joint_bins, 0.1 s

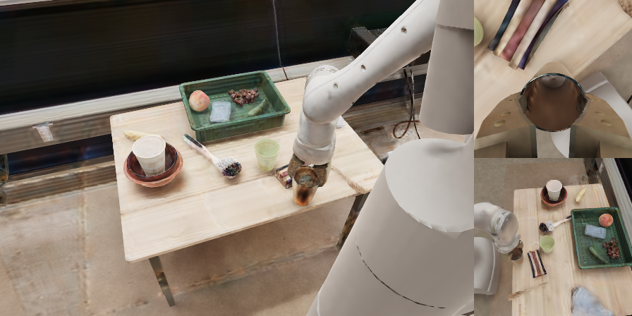R joints -2 20 46 128 -22 41 -75, 359 -91 99, 0 0 -100, -68 -73 0, 84. Camera -108 255 754, 65 -22 -72, -31 -95 0

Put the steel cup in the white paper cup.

127 122 129 124 137 135 121 112
